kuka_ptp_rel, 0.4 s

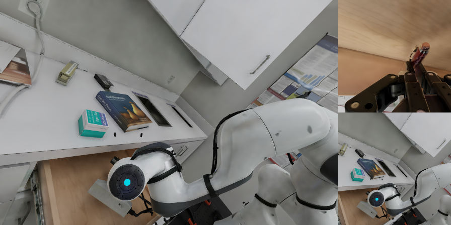R joints 64 43 -18 -115 -47 128 144, 468 269 -104, 41 -63 -66, 85 53 1, 11. Camera 244 689 356, 46 -84 -29, -59 -53 60

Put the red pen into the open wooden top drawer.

PTP_REL {A1 0.26, A2 2.89, A3 0.91, A4 1.28, A5 0.26, A6 0.70, A7 1.63}
GRIP(0.2)
